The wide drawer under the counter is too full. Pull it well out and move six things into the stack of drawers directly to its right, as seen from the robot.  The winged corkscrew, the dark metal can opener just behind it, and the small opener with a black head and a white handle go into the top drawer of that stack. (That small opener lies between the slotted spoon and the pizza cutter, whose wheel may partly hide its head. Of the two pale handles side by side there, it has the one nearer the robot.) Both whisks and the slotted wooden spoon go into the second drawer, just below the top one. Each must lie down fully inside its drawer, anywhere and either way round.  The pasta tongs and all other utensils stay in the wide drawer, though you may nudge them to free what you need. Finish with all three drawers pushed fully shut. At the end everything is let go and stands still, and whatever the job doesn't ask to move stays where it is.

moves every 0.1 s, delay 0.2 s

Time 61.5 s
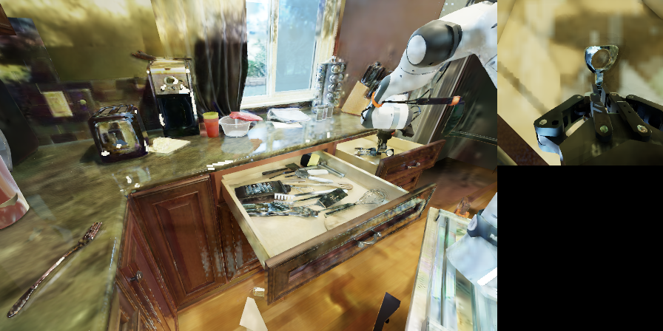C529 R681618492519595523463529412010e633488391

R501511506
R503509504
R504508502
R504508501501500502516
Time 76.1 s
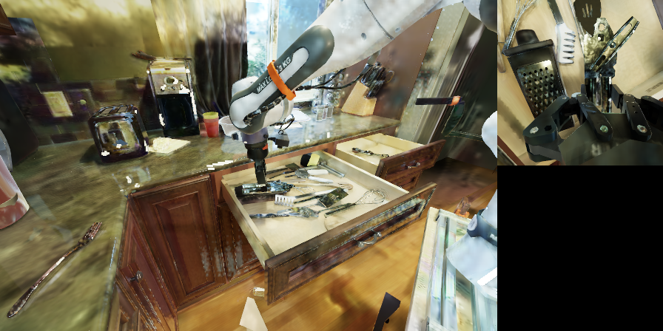C529 R511598385517598489492490401043e582477325

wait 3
R512500507499499500490
R525500515499498500490
R538500522499497500490
R536499518499497500490
R539497517499497501490
R540495516499496502490
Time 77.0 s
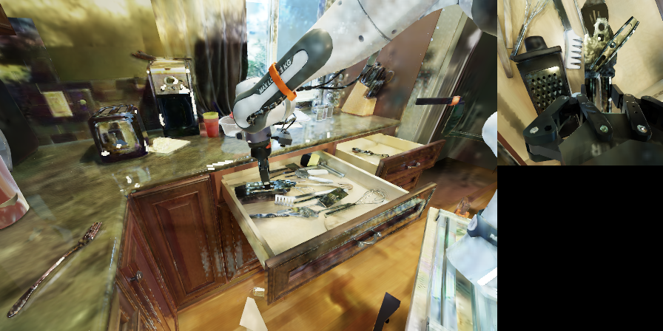C529 R518599391519597489493490401043e583476326

R544495518500496503490
R536496512500497503490
R538496513499497503490
R540496513499496503490
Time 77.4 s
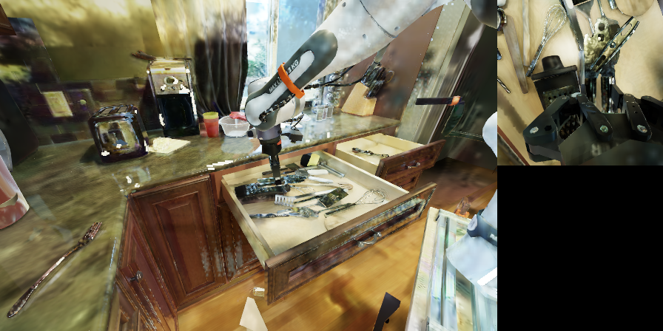C529 R526598397520597489495490401043e585474328

R544497517499496502490
R536497513499497502490
R537497513499497503490
R538497515500496503490
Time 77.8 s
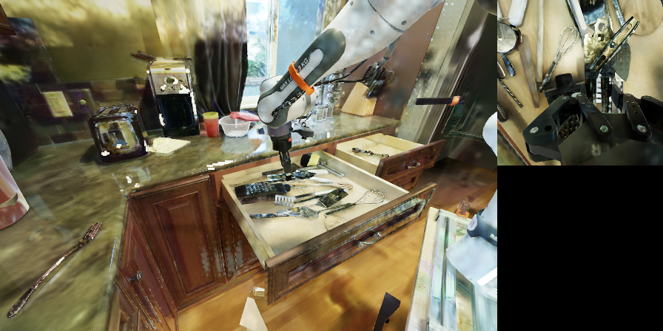C529 R538598404521597489496490401043e588471331

R543498517500495503490
R536498512499496503490
R537498512499496503490
R538498514499496503490
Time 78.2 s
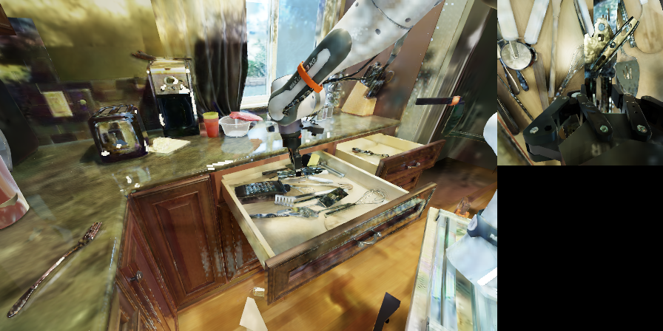C529 R548598410522597490499490401043e591469333

R542498517500496503490
R534498512500497503490
R535498512500497503490
R536498513499496503490
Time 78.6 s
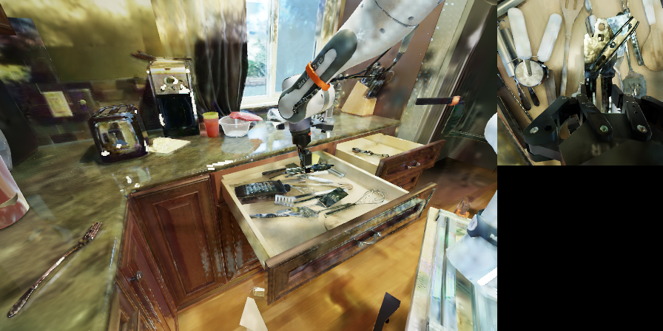C529 R559597416523597490501489401043e594468336

R541499516499496503490
R534499512500496503490
R535499513500496503490
R536499513500496503490
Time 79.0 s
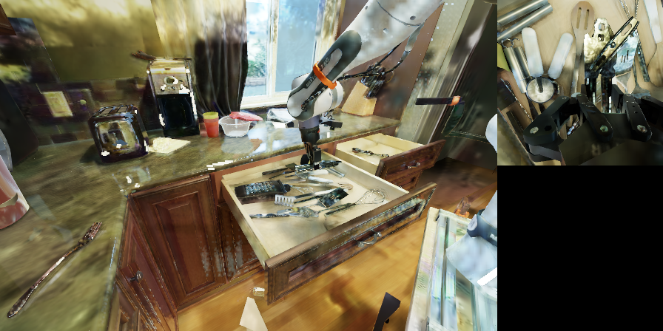C529 R569597422523597489502489401043e596467338

R540499516500496502490
R533499512500496503490
R534499513500496503490
R535499514500496503490
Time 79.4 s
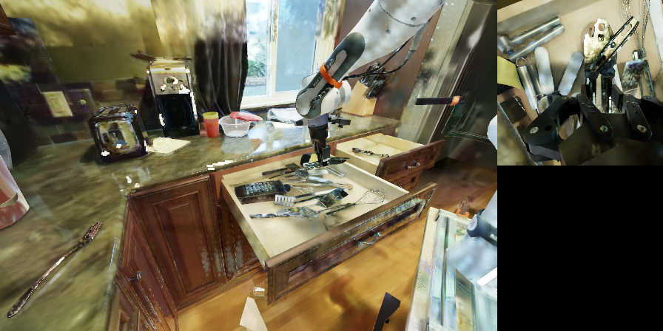C529 R579597428524597490504488401043e598466341

R539500517500496502490
R532500513500496503490
R534500514500496502490
R536500516500496502490
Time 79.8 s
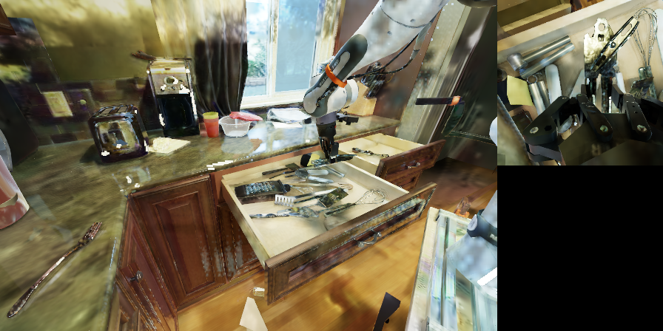C529 R589597434524596490506488401043e599466344

R540500519501495502490
R533501515501496502490
R535501517501496501490
R536501518501496501490
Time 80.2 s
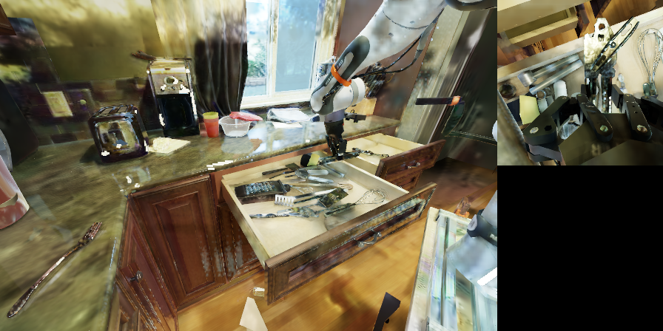C529 R598596438524597489508487401043e601466348

R540501522501495500490
R532501518501496500490
R534501521501496499490
R534501523502495499490
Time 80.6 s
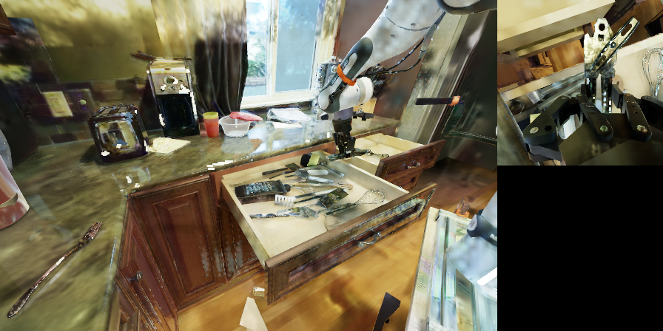C529 R610596444523597489510487401043e603466352

R538502527502495499490
R531502522502496499490
R532503523501496500490
R532503524501495500490
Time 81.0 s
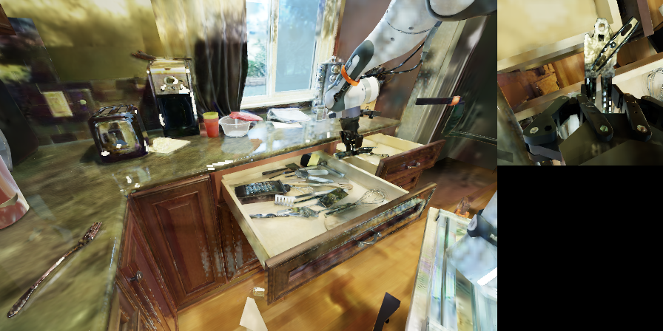C529 R621596450524597490512487402043e604468356

R536503527501495500490
R529503523501496500490
R530503524501496500490
R531503525501496500490
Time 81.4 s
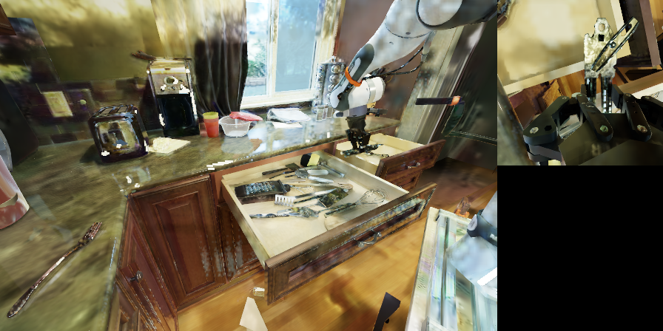C529 R631596456525596490515486402043e605470361

R534503527501496501490
R527503523501497501490
R529503524501497501490
R530503525501496501490
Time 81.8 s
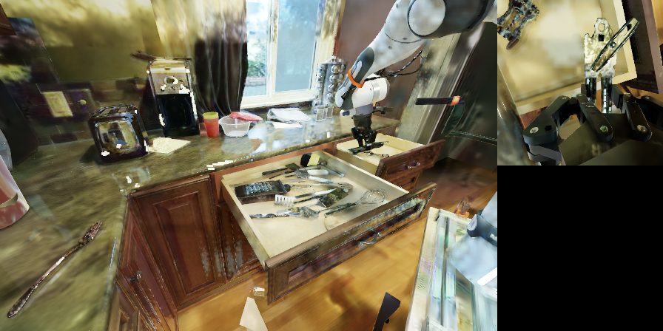C529 R641596462527596491517486403043e606472366

R533503528501496501490
R526504523501497502490
R528504523501497502490
R529504525501497502490
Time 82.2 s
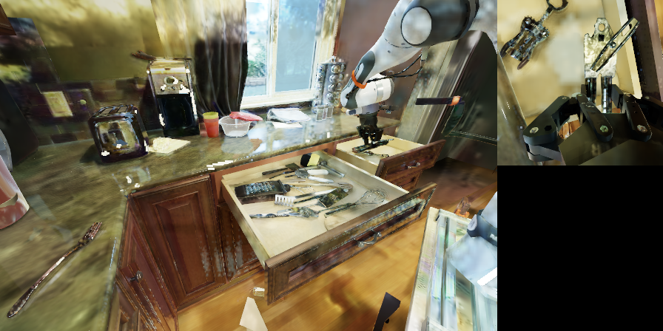C529 R652595468528596491519486403043e609475371

R533503528501496501490
R526503523501497501490
R523511521502495502490
R520519519503493502490
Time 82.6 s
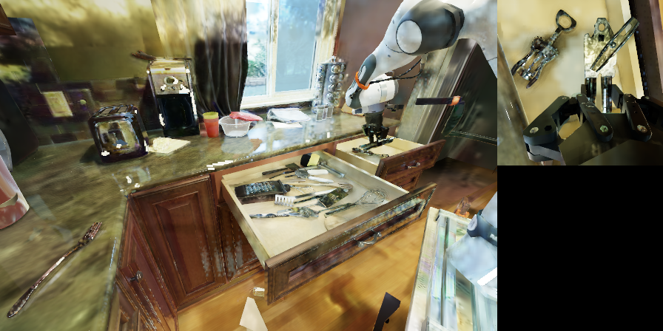C529 R660596473528596492521486403043e611478376

R507531512505491503490
R496540505508490503490
R487544497509489503490
R484545493506487507490
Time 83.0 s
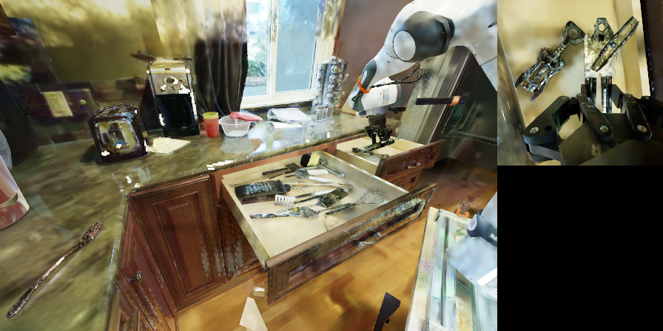C529 R666602478527596497528489405043e613482381

R486544493503485512490
R493533497502489510490
R501522501503493507490
R503512502503497504490
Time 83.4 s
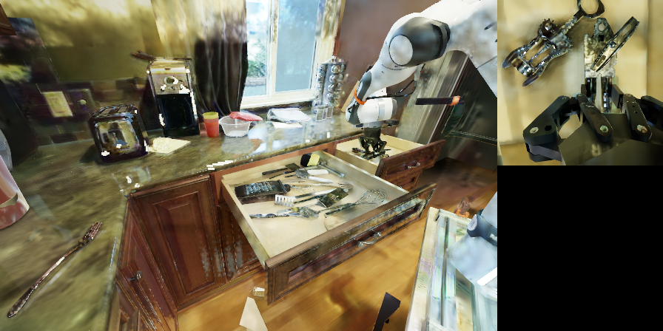C529 R660617476520598501540493409043e614485384

R500508503503498502490
R498505504503498501490
R499505505503499501490
R500504505503499501490
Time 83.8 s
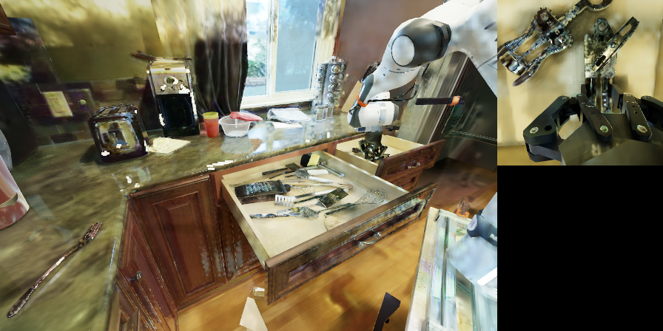C529 R660620475517598502542494410043e617486386

R502503504503499501490
R502502504503499501490
R502502504503499501490
R502502504503499501516
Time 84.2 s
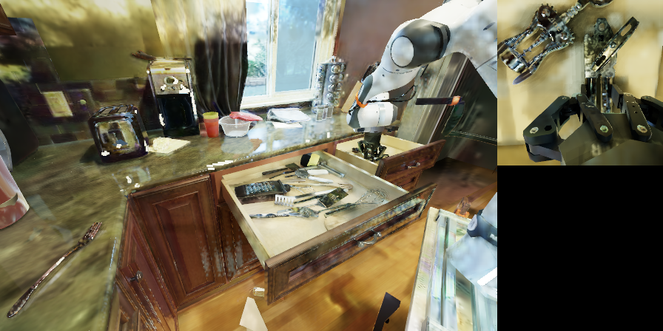C529 R660620476517598502542494410043e617486386

R502502504503499501516
R502502502503499500516
R502502500502500500509
R501502498
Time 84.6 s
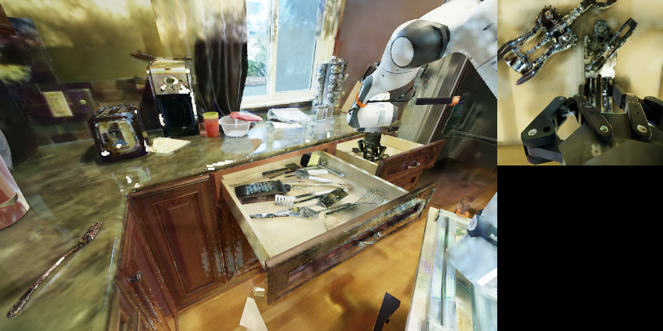C529 R660620477516599504543497410058e617486386

R500503496
R500502496
R499501496
R499500497
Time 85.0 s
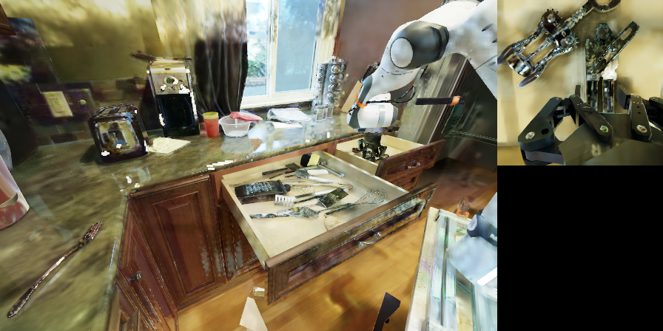C529 R661621477517598505543497410058e617487386

R499499498
R499498499
R496478495501505496500
R494458491503510492500
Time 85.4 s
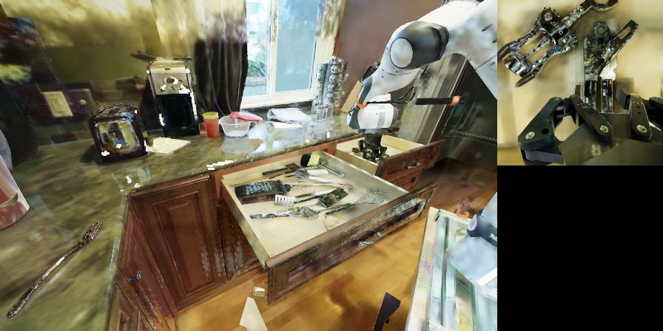C529 R661621477517598505543497410058e616486385

R478444485503514494500
R461438478502516498500
R449438471501517502500
R448439468500518504500
